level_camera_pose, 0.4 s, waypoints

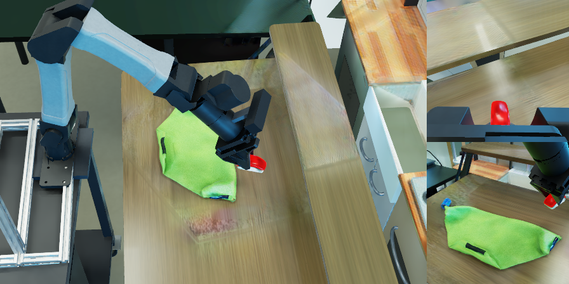R 71 1061 784, 68 72 -17, -26 1 -97, 24. Camera 1148, 0 79 62, 100 0 0
R518765446568572483474501403024

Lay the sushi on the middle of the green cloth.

R508763453566572522530501405013
